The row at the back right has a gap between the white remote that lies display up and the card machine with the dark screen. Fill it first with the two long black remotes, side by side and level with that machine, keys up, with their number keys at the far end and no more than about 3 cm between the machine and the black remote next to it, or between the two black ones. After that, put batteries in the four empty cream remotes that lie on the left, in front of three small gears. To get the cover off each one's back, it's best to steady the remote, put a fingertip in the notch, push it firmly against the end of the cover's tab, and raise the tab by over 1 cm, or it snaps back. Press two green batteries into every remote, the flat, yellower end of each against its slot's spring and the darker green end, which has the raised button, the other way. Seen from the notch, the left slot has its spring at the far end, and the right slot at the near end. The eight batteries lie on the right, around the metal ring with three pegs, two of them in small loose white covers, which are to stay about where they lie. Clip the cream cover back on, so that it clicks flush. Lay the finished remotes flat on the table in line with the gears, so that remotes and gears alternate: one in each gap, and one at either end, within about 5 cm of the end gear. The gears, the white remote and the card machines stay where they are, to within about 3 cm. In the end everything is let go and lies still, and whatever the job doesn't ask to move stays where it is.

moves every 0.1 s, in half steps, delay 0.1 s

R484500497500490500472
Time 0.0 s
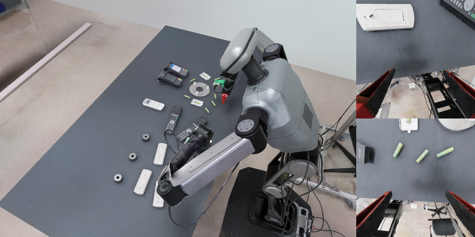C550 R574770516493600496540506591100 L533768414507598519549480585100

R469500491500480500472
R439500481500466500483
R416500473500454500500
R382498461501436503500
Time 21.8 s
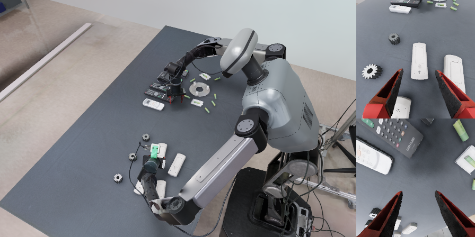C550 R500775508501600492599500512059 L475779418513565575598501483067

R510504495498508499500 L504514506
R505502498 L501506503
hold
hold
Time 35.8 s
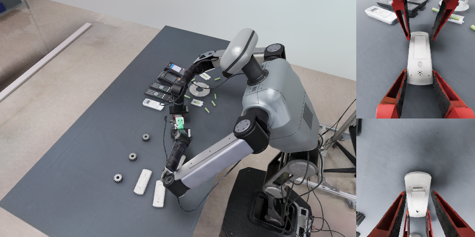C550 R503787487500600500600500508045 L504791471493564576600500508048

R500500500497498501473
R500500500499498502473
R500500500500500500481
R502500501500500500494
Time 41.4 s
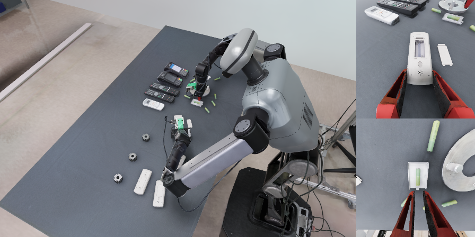C550 R537783524500600500539500592014 L504791471494564577600500508048

hold
R496510499
R494516500
R491526501500502500500
R491532501
R496532499
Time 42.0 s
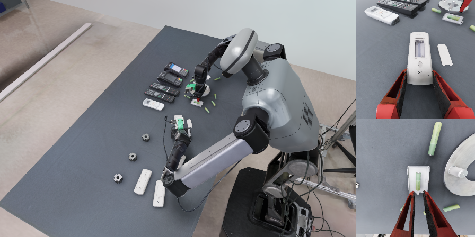C550 R535787525500600500540500592014 L504791471494564577600500508048

R501528496
R503522497
R503518497
R503510499
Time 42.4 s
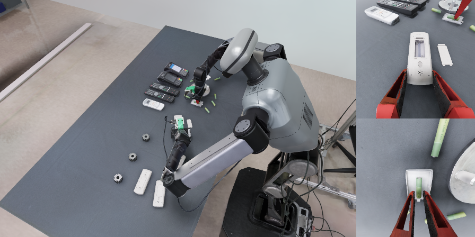C550 R535791525500600500540500592014 L504791471494564577600500508048

R503504499
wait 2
R500502500
R500506500
R500508500
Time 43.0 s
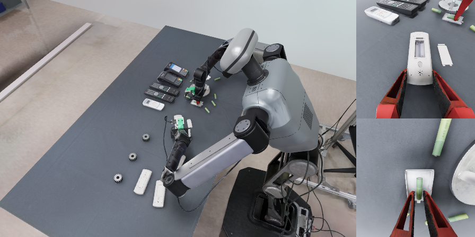C550 R535792525500600500540500592014 L504791471494564577600500508048

R501508498
R500500500
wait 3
R500500500500500500491
R500500500500500500491
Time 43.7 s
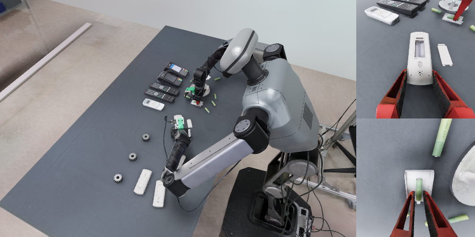C550 R535792525500600500540500592010 L504791471494564577600500508048

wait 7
R502486501
R503474503
R498440499501504498491
R492414499501508498491
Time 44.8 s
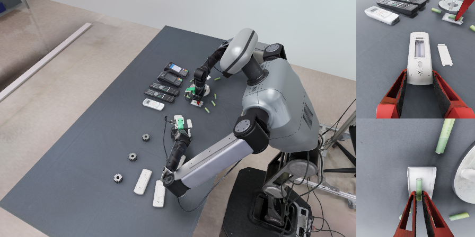C550 R536789523502600499541500591009 L504791471494564577600500508048

R457424460499532497491
R430446423496558492491
R412472382489564490491
R406482363484564490491
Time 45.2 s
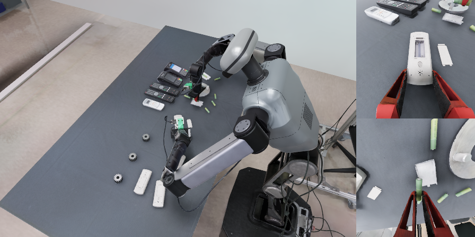C550 R528779513508600494572499569009 L504791471494564577600500508048

R409488365484564492491
R414490369483564494491
R427492381483556494491
R439494396484548497491
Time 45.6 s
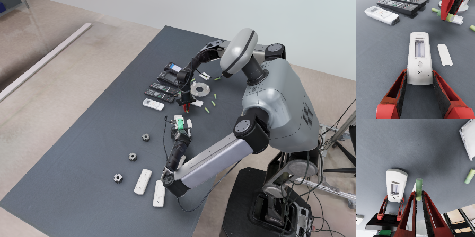C550 R512779490507597479596499528009 L504791471494564577600500508048

R455506423490536499491
R467518444494524500491
R483524471496510501491
R496522486
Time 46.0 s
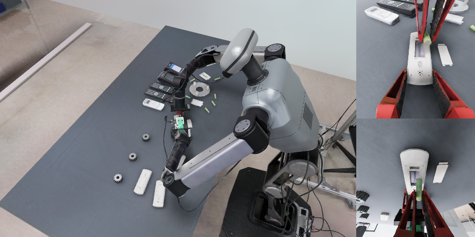C550 R505781479503596472600500509009 L504791471494564577600500508048

R501512498
hold
hold
R496498501
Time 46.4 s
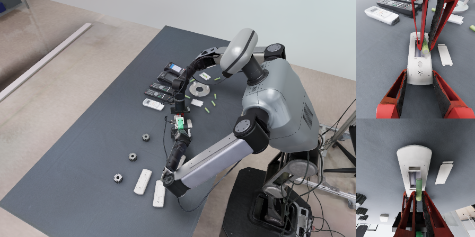C550 R505783479503596472600500509009 L504791471494564577600500508048

R496498501
R497498501
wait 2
R498506499
R498514499
R499518502
R503522503
R501514509
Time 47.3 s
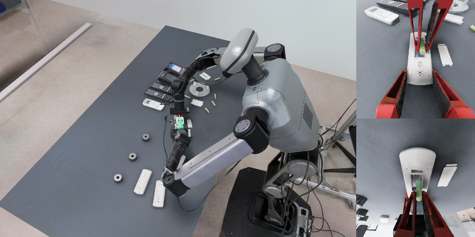C550 R504785479502596472600500509009 L504791471494564577600500508048

R500506513
R501500509
R501500504
hold
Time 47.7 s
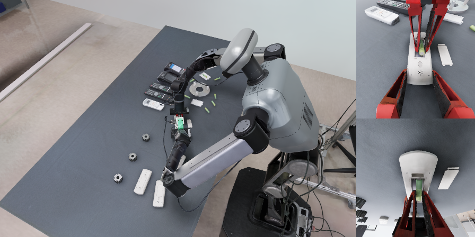C550 R504786480503596472600500510009 L504791471494564577600500508048

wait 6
R501500503502502501514
R501500503502502501513
R501500503500500500510
hold
hold
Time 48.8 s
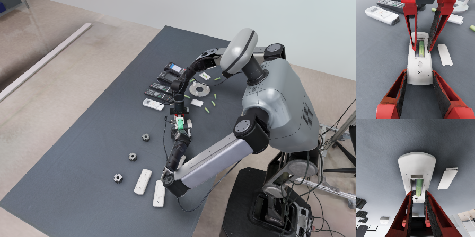C550 R504786480502596472600500509021 L504791471494564577600500508048

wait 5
R503490499
R505482498
R517488500
R527498501
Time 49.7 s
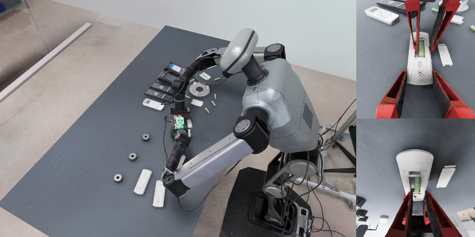C550 R506784479502596471600500509021 L504791471494564577600500508048

R525514502
R518528502
R518534498
R521534495
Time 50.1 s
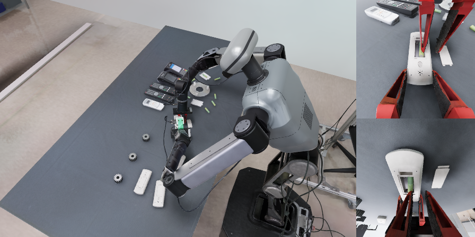C550 R508786480501596472600502509021 L504791471494564577600500508048

R528542493
R535550491
R539552490500502494500
R542556489499502491500
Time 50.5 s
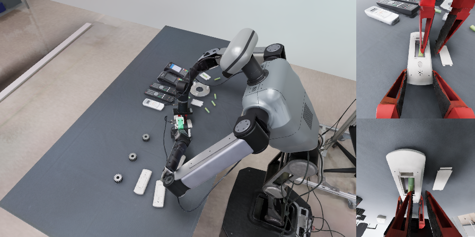C550 R508787479498596473599505510021 L504791471494564577600500508048

R539548490500502489500
R537546490498502489500
R537546490498502489500
R539546492498502489500
R539546492500502489500
R537546490500502489500
R537546490498502489500
R539546492498502489500
R532536492500502489500
R526528492500502489500
R517510495500502489500
R506494502500502489500
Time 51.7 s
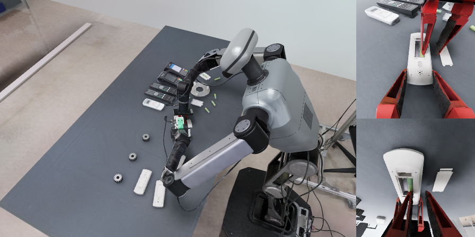C550 R508788479498596472599505509021 L504791471494564577600500508048

R501480503501502490500
R496466501500500494500
R493466502
R490472505
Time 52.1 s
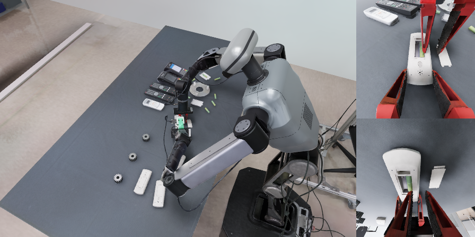C550 R509784480503596472600499508021 L505791472494564577600500508048

R497486503
R500494500
hold
hold
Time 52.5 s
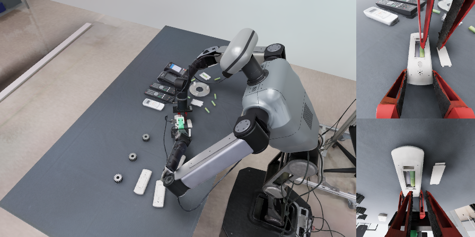C550 R508782480503596472600500509021 L505791472494564577600500508048

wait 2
R499490508
R499482516
R513470543504496501500
R529464563504490501500
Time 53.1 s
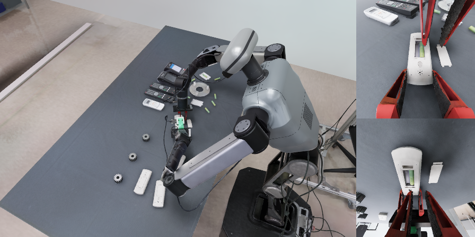C550 R510779482503596472599499511021 L505790472494564577600500508048

R569480575506482502500
R601498582509478503500
R623512579510474501500
R629516579511474500500
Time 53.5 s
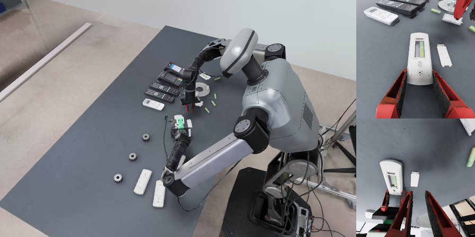C550 R526776494506597478596501528021 L505790472494564577600500508048

R615516570508478501500
R604514561506480500500
R577524548504488499500
R558534535504492499500
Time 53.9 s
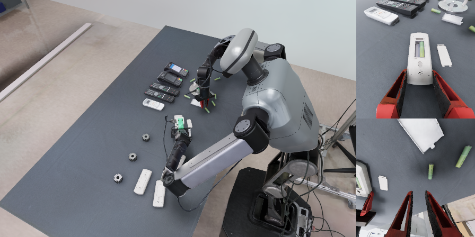C550 R545778504507598483591501542021 L505790472494564577600500508048

R530534517
R516528501
R503518497
R499510497
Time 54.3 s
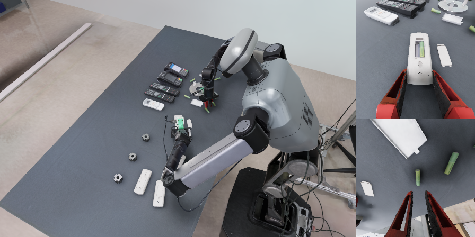C550 R549783507508599485590499543021 L505791472494564577600500508048

R499504497
hold
hold
R499502497
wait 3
R497506509
R493510521498498499500
